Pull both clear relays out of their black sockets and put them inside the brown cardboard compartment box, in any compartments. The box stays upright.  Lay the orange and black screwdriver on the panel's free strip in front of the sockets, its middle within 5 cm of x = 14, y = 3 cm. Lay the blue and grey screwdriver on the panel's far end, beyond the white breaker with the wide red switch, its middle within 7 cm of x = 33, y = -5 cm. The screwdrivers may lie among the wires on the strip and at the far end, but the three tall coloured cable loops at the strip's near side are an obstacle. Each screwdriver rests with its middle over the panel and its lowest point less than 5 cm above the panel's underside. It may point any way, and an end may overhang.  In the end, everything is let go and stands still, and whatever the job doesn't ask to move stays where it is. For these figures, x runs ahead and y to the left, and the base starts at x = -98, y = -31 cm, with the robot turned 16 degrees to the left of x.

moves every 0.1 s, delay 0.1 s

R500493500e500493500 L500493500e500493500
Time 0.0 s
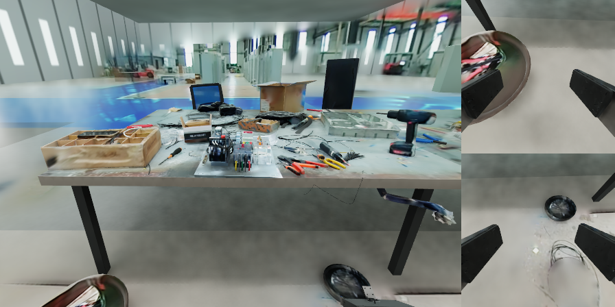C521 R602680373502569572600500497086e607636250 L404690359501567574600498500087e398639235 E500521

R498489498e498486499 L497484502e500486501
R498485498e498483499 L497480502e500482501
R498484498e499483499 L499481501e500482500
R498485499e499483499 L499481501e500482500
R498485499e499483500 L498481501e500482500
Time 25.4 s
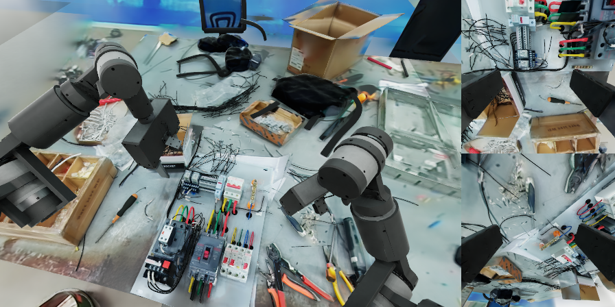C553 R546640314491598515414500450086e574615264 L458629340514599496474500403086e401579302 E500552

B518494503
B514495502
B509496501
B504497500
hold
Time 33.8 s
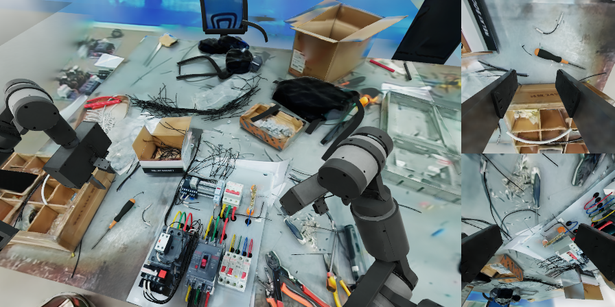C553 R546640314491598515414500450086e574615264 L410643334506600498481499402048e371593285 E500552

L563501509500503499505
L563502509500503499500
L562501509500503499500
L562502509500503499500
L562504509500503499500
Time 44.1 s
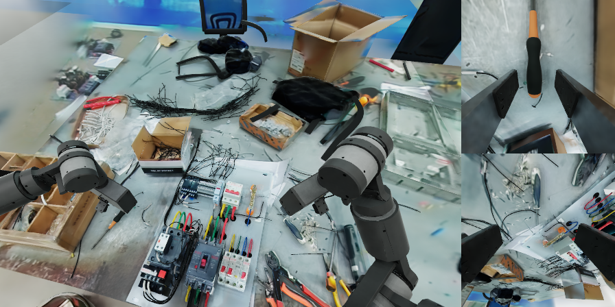C553 R546640314491598515414500450086e574615264 L410673325494600503413493548046e365598277 E500552

L501513500
L501507500500500500464
L500502499500500500464
L500500500500500500487
L500499500500500500488
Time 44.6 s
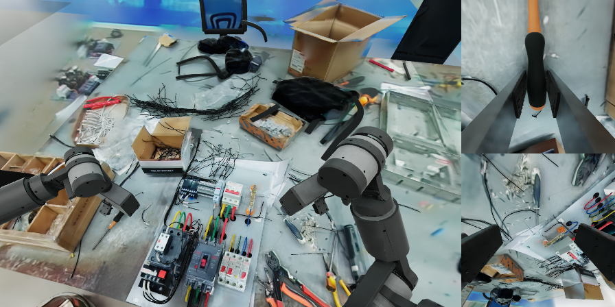C553 R546640314491598515414500450086e574615264 L410677325494600503413493548023e367601276 E500552

L500499500500500500488
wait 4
L500489500
L500478500
L501466500
L500457500
L503455502500495500490
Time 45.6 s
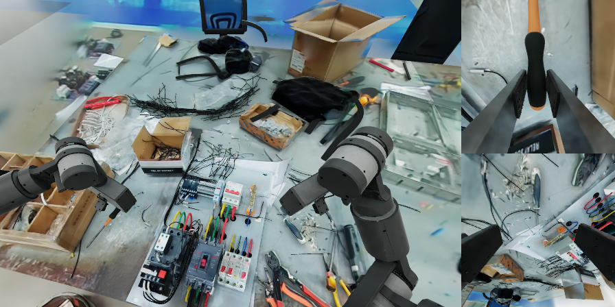C553 R546640314491598515414500450086e574615264 L411666325494600503413494548023e366598278 E500552

L506457502500489501490
L510470503500484501490
L512482504500481501490
L517488504500475501490
L520490505500468501490
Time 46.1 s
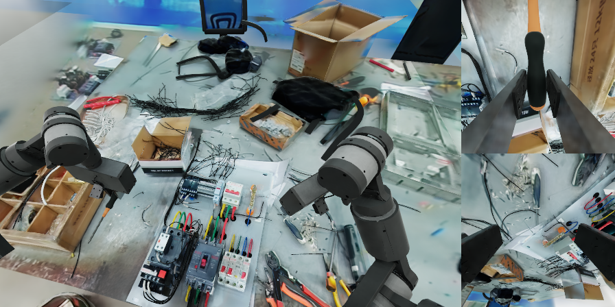C553 R546640314491598515414500450086e574615264 L416650326491600500401492514023e374595286 E500552

L521494506500467501490
L522497505499466501490
L522498505499466501490
L522499505500466501490
L523499505500466501490
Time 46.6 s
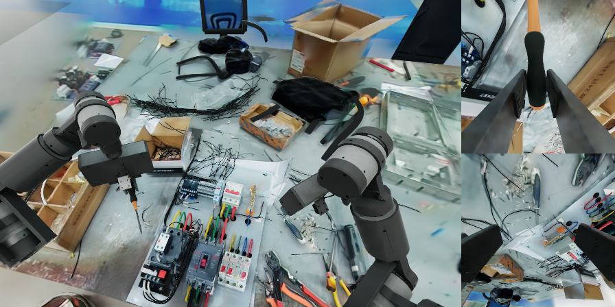C553 R546640314491598515414500450086e574615264 L426648329491599493411489455023e389597290 E500552

L524499505499466501490
L526500503499467501490
L528501502500469501490
L529502500500476501490
L528503498499481501490
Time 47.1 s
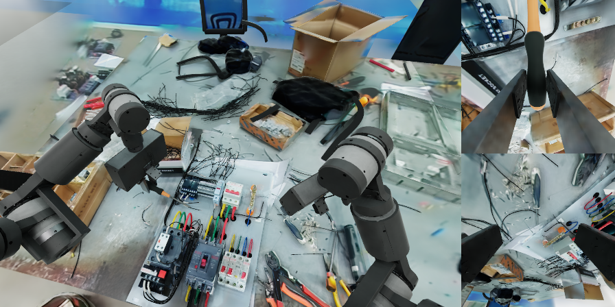C553 R546640314491598515414500450086e574615264 L440649331495599488456487411023e405598292 E500552

L537506493499487500490
L547509488500492500490
L539508489500496500490
L528506491e509493503
L514502495e499493505
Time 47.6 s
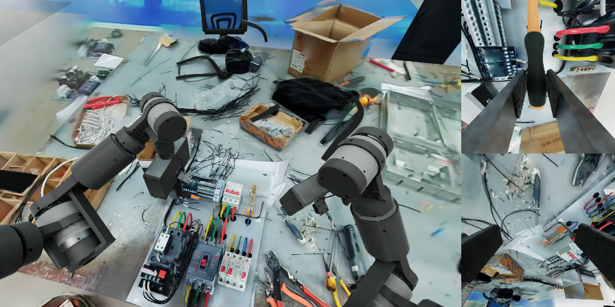C553 R546640314491598515414500450086e574615264 L460652326497599486473486405023e418598291 E500552

L502499500
hold
hold
hold
L499512500
L499525500500501501490
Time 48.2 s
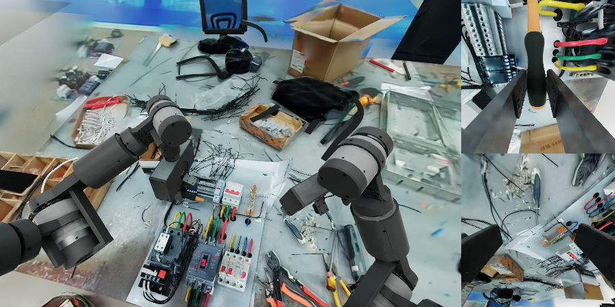C553 R546640314491598515414500450086e574615264 L462655326497599486473486405023e418597291 E500552

L499531500
L499533500e493506497
L500527500e493504499
L499521500
L500516500
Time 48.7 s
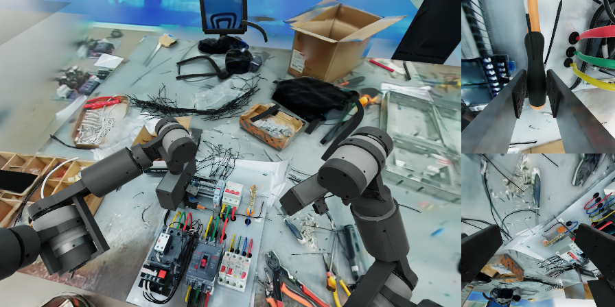C553 R546640314491598515414500450086e574615264 L461669326496599486473486405023e416600290 E500552

L500513500
L500507500501500500514
L500501499500500500511
hold
hold
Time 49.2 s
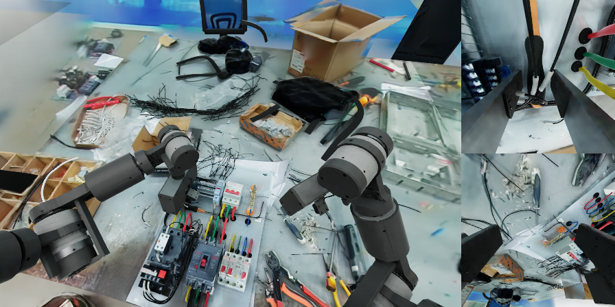C553 R546640314491598515414500450086e574616264 L461674326496599487473486405034e416601289 E500552

hold
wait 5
R502508497500499499486 L500487500
R504516494500499499486 L500475500
R505519493500500500481 L500466501
R506520493499500500484e525509493 L500459501
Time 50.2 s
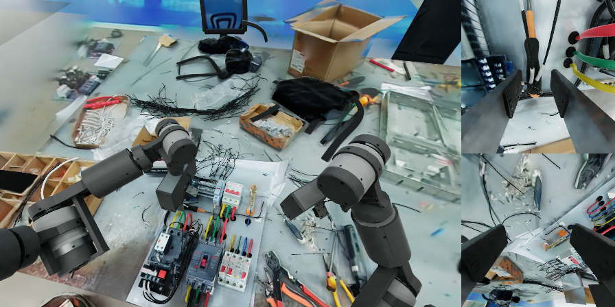C553 R547644312492598515414501449069e577618261 L461667326495599486473485405034e416599290 E500552

R506521492499499499480e528508496 L500457500
R507521492500499499483 L499458500
R506520492500500500491 L491460503502500498506e487485511
R506520493499500499495 L483462506503500497506e478486511
R505519493e520504494 L466472510503500496523
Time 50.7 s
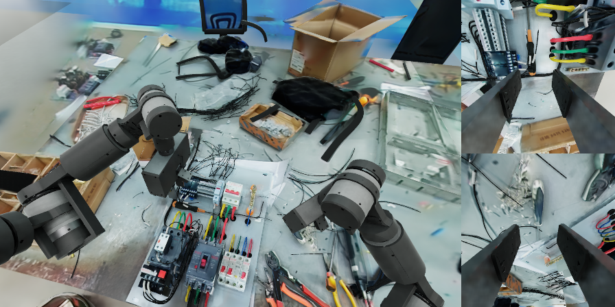C553 R550655308492599515414501448041e587622256 L459644326498599488472488405039e412593295 E500552

R505517494e521503495 L456481514505499495521
R504509497 L452487515505499495514
L453489513505499495509
L464491510504499496500
L475494507502500497500
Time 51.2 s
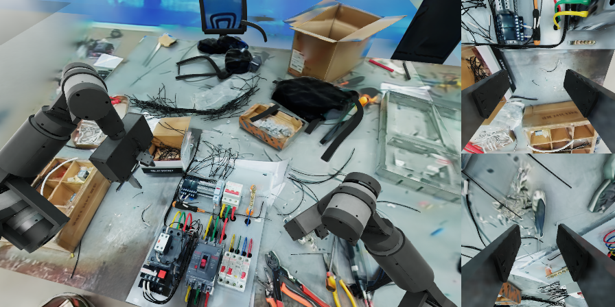C553 R552662306493599514414501448041e592624253 L434635334507600497473499404070e393593294 E500552

Re507498504 L488497504
Re507498504 L497499501
hold
hold
hold
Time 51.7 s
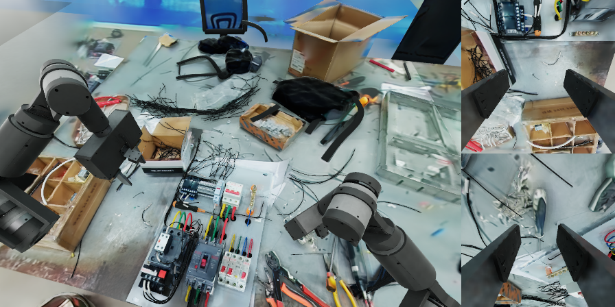C553 R552661306493599514414502448041e594624254 L431634335509600498473500404070e388593293 E500552

hold
R499508500503499503500
R498516500507499505500
R500523500506500504500
R500527499504500503500
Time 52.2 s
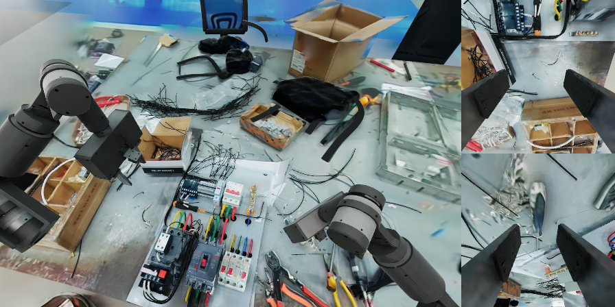C553 R551666307488597520415500448041e598625249 L431634335509600498473500404070e388593293 E500552

R500522499
R500516499
R500512500
R500510500
R500506500500500500469e496501496
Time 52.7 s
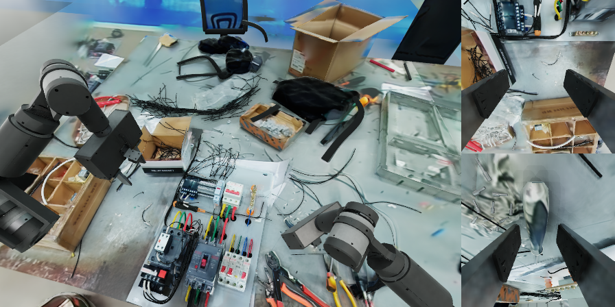C553 R550676307486596523415500448041e602627242 L431634335509600498473500404070e388593293 E500552

R500501500500500500469e495500497
R500499500500500500488
R500500500500500500488
R500500500500500500488
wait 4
R500490500
R500480500
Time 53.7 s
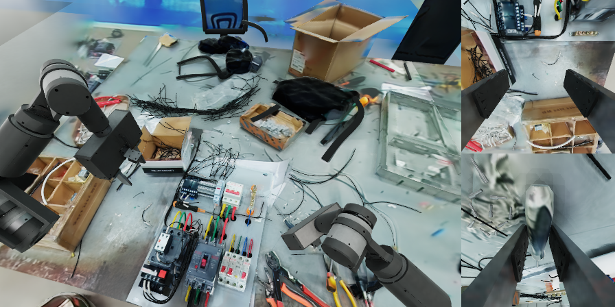C553 R551676306487596523415501447023e601627241 L431634335509600498473500404070e388593293 E500552

R499470500
R500463500
R496459509500497500490
R491457517501494500490
R482472533503488500490
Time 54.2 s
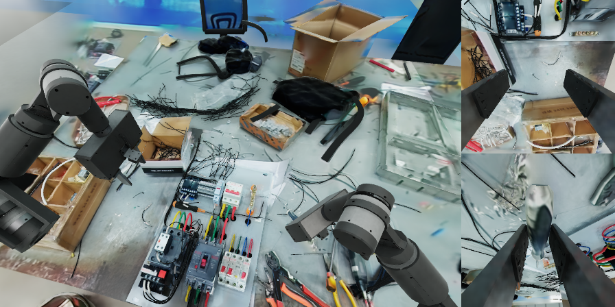C553 R550659308486597522416501445023e596624251 L431634335509600498473500404070e388593293 E500552

R474490547504483500490
R473498551504482499490
R473501551504482499490
R473502552504482500490
R473502551503482500490
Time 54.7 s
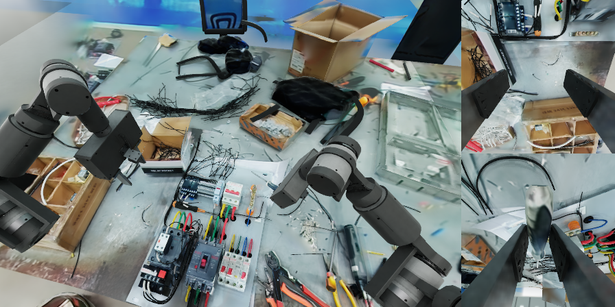C553 R537655334480595523439506421023e591614272 L431634335509600498473500404070e388593293 E500552

R475501547503484500490
R477500543504485500490
R483500531503489500490e493472523
R488499521501493500490e495476517
R494499512501496500490
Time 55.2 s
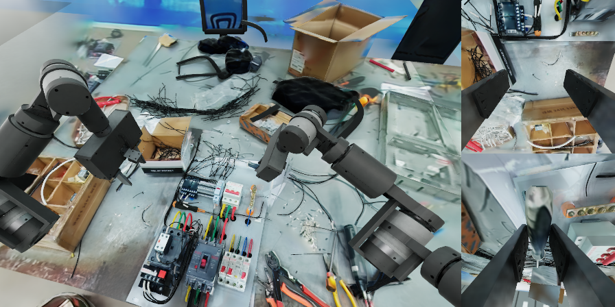C553 R525657355474594521463510408023e586600286 L431634335509600498473500404070e388593293 E500552

R498498503
hold
hold
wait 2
R500509499
R500519498
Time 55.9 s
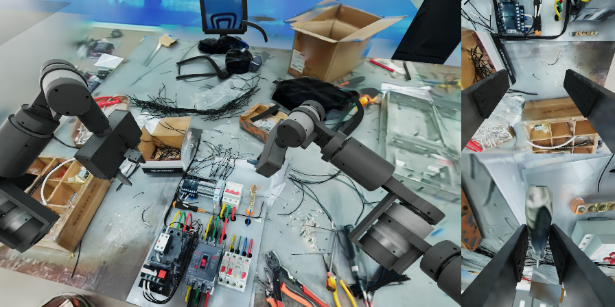C553 R524657357474594522464512407023e585597288 L431634335509600498473500404070e388593293 E500552

R500524498
R500526499
R500521500
R500514500
R499511500e504497502
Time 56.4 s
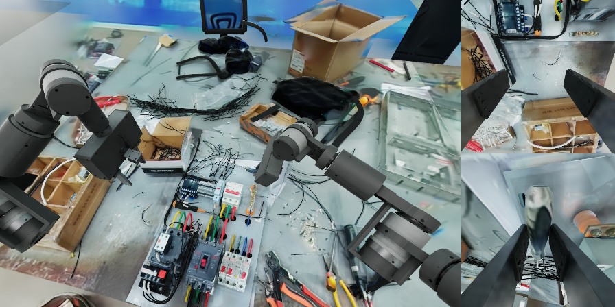C553 R524669356474594521464511407023e584600285 L431634335509600498473500404070e388593293 E500552

R500510500e505496503
R501505501500500500514
R500501500500501500511
hold
hold
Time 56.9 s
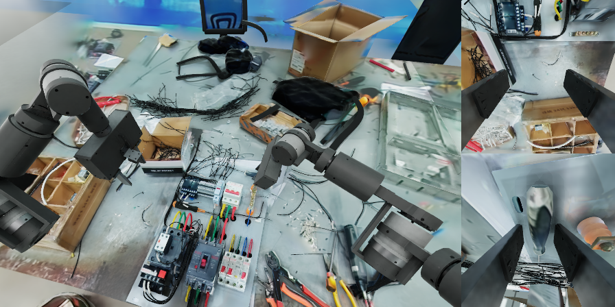C553 R524672356474594521464511407034e585600286 L431634335509600498473500404070e388593293 E500552

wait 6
R500486500
R500473500
R502463500
R503458499
R514461491500499500517
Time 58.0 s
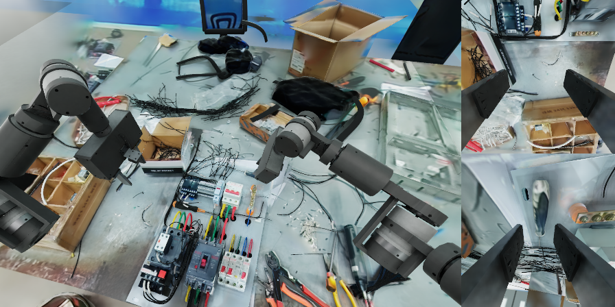C553 R524660356474594522464511407034e588598287 L431634335509600498473500404070e388593293 E500552

R525465483500500500517
R535475476500500500523
R541483471500500500519
R533489477
R524493484
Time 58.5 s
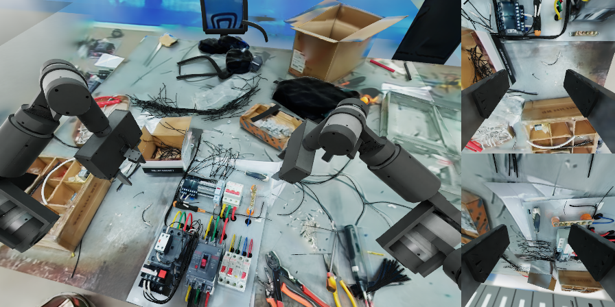C553 R541644344474594522464512408069e602602285 L431634335509600498473500404070e388593293 E500552

R512497492
R503499498
hold
hold
hold
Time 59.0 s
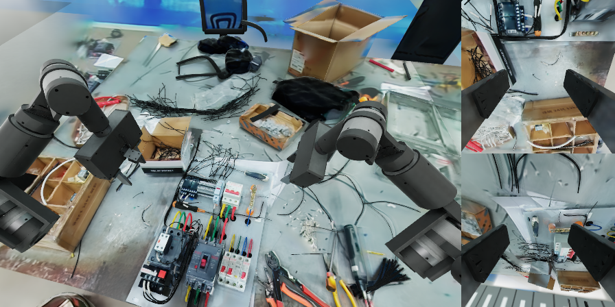C553 R544643342474594522464512407069e606603284 L431634335509600498473500404070e388593293 E500552

hold
hold
hold
hold
hold
